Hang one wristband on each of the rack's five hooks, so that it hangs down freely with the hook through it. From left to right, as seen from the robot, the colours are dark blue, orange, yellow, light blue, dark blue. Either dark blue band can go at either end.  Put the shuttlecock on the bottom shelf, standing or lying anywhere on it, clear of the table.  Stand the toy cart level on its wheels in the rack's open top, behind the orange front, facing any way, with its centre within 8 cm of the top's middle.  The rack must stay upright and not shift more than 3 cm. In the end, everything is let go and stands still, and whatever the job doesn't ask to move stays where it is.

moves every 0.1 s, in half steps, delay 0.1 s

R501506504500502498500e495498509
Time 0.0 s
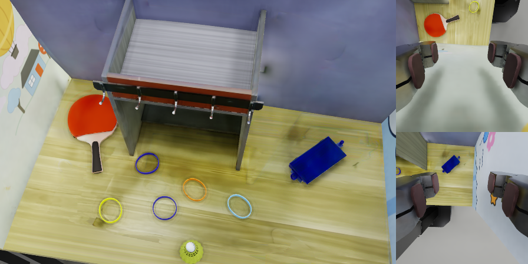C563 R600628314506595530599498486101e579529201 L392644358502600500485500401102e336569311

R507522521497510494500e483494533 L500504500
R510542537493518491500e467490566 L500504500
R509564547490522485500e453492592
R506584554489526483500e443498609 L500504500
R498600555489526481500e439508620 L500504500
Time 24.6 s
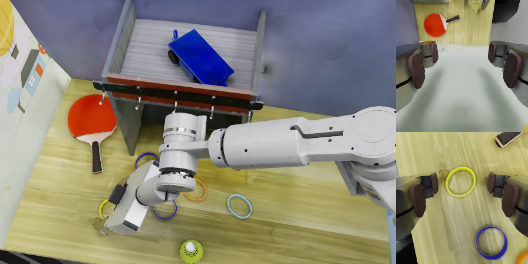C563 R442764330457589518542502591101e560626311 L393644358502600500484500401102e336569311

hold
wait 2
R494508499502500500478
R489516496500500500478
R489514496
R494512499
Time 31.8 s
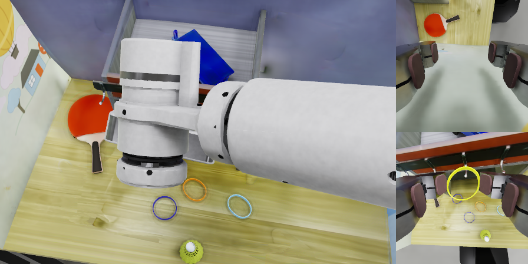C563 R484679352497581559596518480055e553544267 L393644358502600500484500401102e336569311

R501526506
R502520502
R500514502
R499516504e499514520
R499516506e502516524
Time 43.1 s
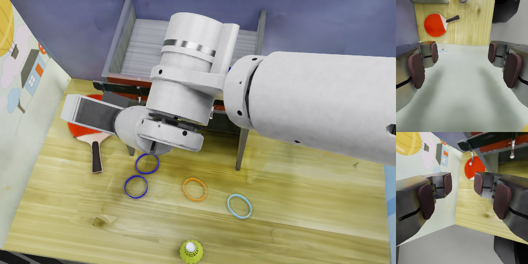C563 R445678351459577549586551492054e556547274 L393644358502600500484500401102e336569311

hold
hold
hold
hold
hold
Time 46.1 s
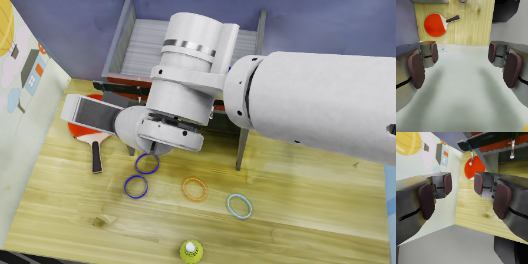C563 R446678351459577549586551492055e556547274 L393644358502600500484500401102e336569311

hold
hold
hold
hold
hold
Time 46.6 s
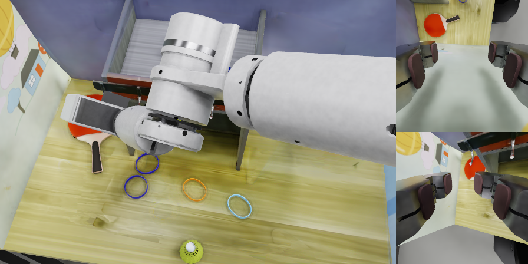C563 R446678351459577549586551492054e556547274 L393644358502600500484500401102e336569311

hold
hold
hold
hold
hold
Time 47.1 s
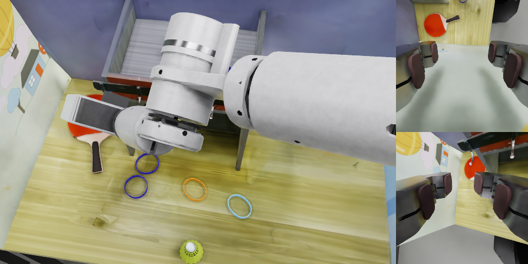C563 R446678351459577549586551492055e556547274 L393644358502600500484500401102e336569311

hold
hold
hold
hold
hold
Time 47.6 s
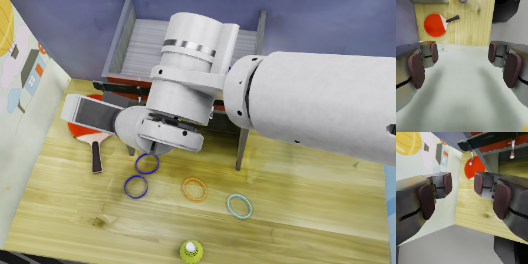C563 R446678351459577549586551492056e556547274 L393644358502600500484500401102e336569311

hold
hold
hold
hold
hold
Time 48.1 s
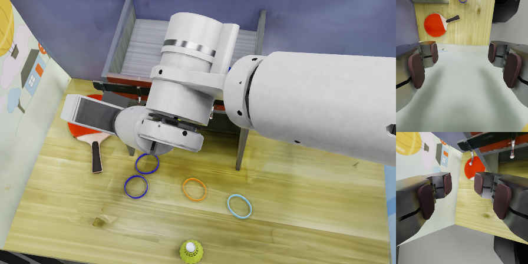C563 R446678351459577549586551492057e556547274 L393644358502600500484500401102e336569311

hold
hold
hold
hold
hold
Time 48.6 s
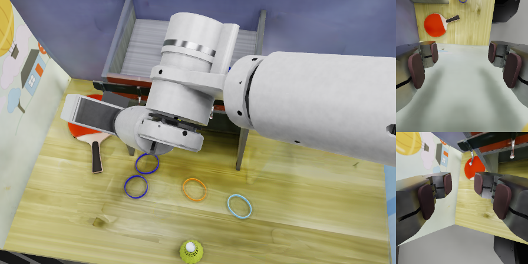C563 R446678351459577549586551492056e556547274 L393644358502600500484500401102e336569311

hold
hold
hold
hold
hold
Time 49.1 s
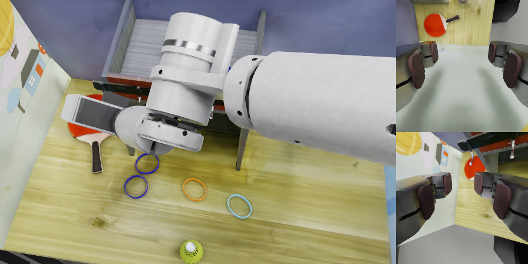C563 R446678351459577549586551492055e556547274 L393644358502600500484500401102e336569311

hold
hold
hold
hold
hold
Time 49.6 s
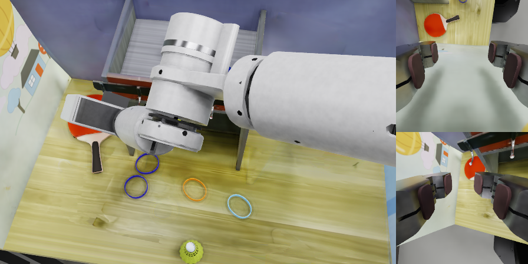C563 R446678351459577549586551492053e556547274 L393644358502600500484500401102e336569311

hold
hold
hold
hold
hold
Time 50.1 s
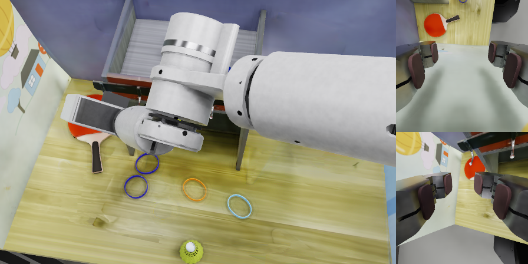C563 R446678351459577549586551492054e556547274 L393644358502600500484500401102e336569311

hold
hold
hold
hold
hold
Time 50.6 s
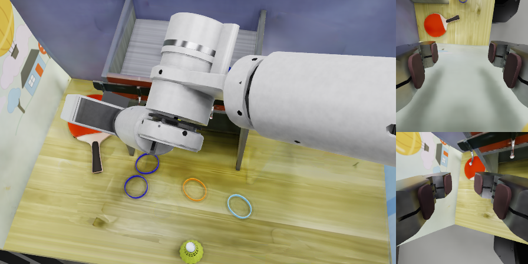C563 R446678351459577549586551492054e556547274 L393644358502600500484500401102e336569311

hold
hold
hold
hold
hold
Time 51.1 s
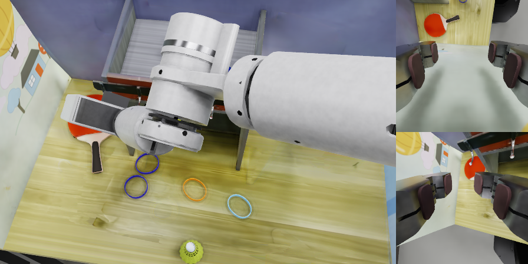C563 R446678351459577549586551492054e556547274 L393644358502600500484500401102e336569311

hold
hold
R500500500500500500540
R498500500500500500540
R500500500500500500519
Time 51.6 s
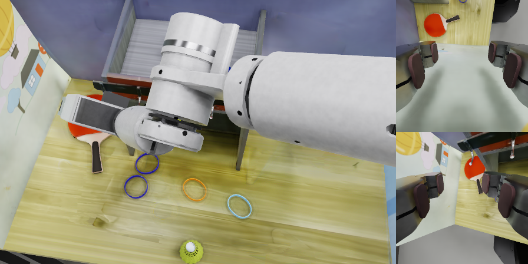C563 R446678351459577549586551492089e556547274 L393644358502600500484500401102e336569311

R500500500500500500507
hold
hold
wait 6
R502506498e501502504
R509522495499496494500e502510514
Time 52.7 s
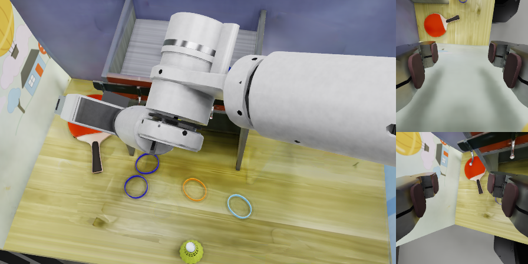C563 R446678351459577549586551492101e556548275 L393644358502600500484500401102e336569311

R516544487497492490500e504520528
R522564483496490488500e506530540
R527580478496486484500e505542550
R531592475495484481500e507554558
R535600475497482478500e505564564
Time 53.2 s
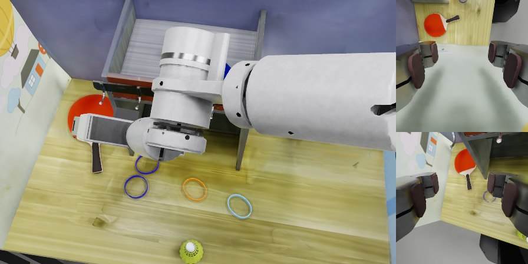C563 R453695348466583543593538501101e558557285 L393644358502600500484500401102e336569311

R532606471499478480500e508574566
R532608473499478482500e510584565
R529606476499478482500e509594563
R523604478501478482500e507604560
R513600482504478485500e506612554
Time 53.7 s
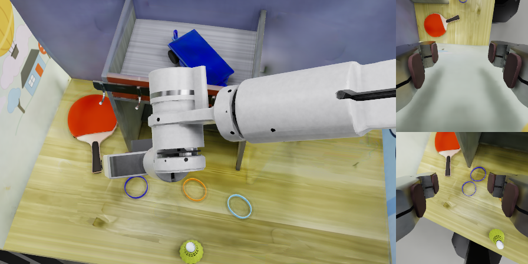C563 R462720343473588538596521519101e559576300 L393644358502600500484500401102e336569311

R506594485504480487500e505616546
R500588488507482491500e503616536
R492582489507484493500e504618528
R489572492507488495500e501614518
R487566492508490497500e499610510
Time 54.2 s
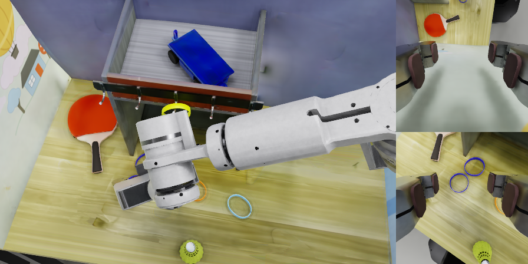C563 R463744343476588542592508538101e560609310 L393644358502600500484500401102e336569311

R485556496510492497500e498604502
R485548496508494497500e497594496
R483540496506496499500e499584492
R488532498506498501500e499572490
R489526496506498501500e499556490
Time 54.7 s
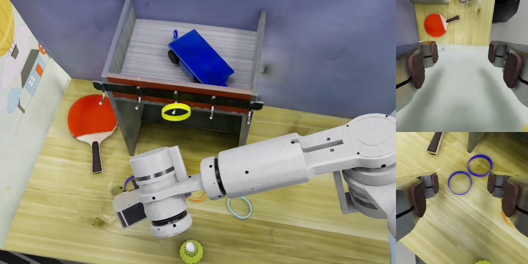C563 R459755343475585547590503543101e560630310 L393644358502600500484500401102e336569311

R493518497e497540490
R495510497e497524494
R498504498e497510496
hold
hold
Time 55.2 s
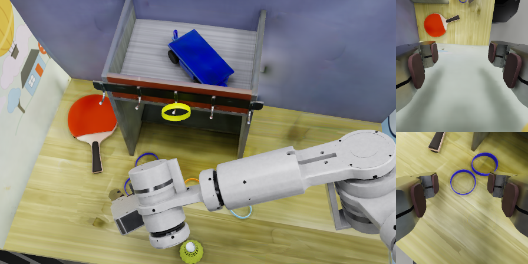C563 R458758343474583549590502544101e560639309 L393644358502600500484500401102e336569311

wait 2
R497514505e493510495
R494540513e489524492
R494546513e488528490
R499524504e493516493
R500506500
hold
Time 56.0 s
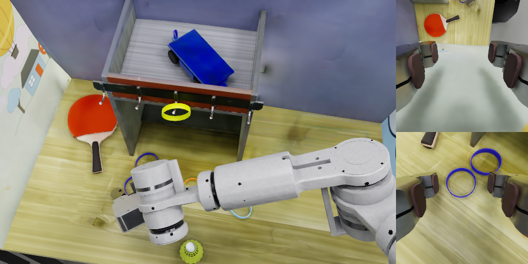C563 R457765346475583549590502543101e559642307 L393644358502600500484500401102e336569311

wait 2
R494508501502500500479
R490514503502500500479
R492510501e476472500
R498508500e476462502
R503510506
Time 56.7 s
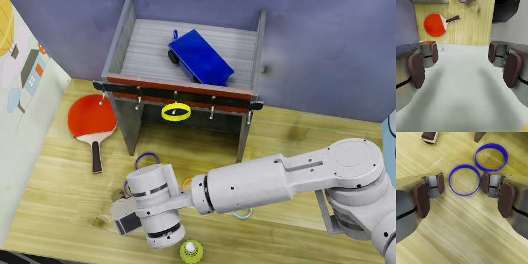C563 R456767345474583549590502544081e556641307 L393644358502600500484500401102e336569311

R500510502500500500491
R500506500500500500493
R502504500500500500495e492490499
R502502500500500500495e494490501
R502500502500500500496
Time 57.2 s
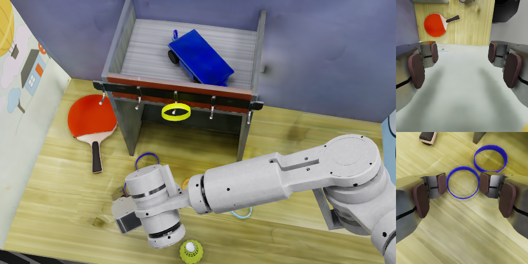C563 R456769346474583549590502544063e554639307 L393644358502600500484500401102e336569311

R500500500500500500494
R500502500500500500507
hold
hold
R500500500500500500505
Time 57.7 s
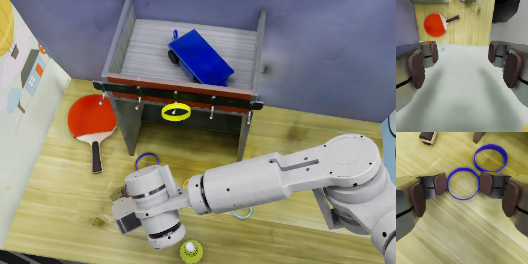C563 R456769346474583549590502544055e554638307 L393644358502600500484500401102e336569311

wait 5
R500498500
R500496500
R502488498
R503482493
R503478493
R503478493
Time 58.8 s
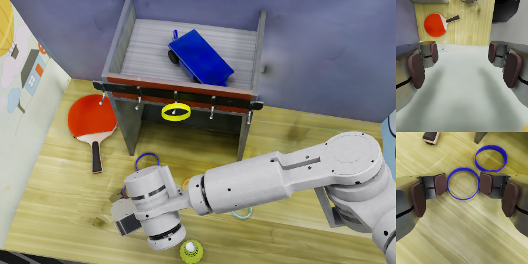C563 R456766344474583549590502544055e555637307 L393644358502600500484500401102e336569311

R503478493e496474503
R505480493e494472503
R504488499
R500496502
hold
